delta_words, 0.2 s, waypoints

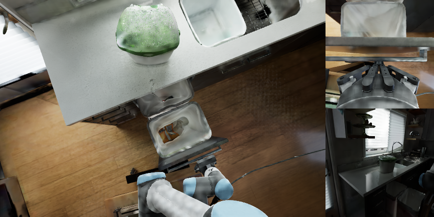R 221 1013 -169, -11 96 25, 92 0 38, 1. Camera 919, 0 99 13, 100 0 0

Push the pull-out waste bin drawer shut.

R left 5 down 1 away 14 tipaway 1 close 1
